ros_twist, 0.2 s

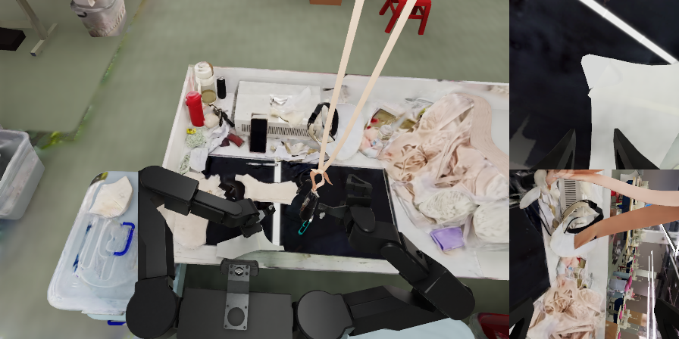R 343 -296 326, 94 1 -35, 35 -1 94, 99. L 323 -7 25, 0 -1 -100, -86 -51 0, 30. Camera -104 -29 1082, 55 1 -83, 6 -100 2

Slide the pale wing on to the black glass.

right_twist: {linear: {x: 0.000, y: 0.000, z: 0.000}, angular: {x: 0.00, y: 0.00, z: 0.00}}
right_gripper: {position: 0.099}
left_twist: {linear: {x: 0.001, y: -0.004, z: -0.046}, angular: {x: -0.07, y: -0.01, z: 0.03}}
left_gripper: {position: 0.030}
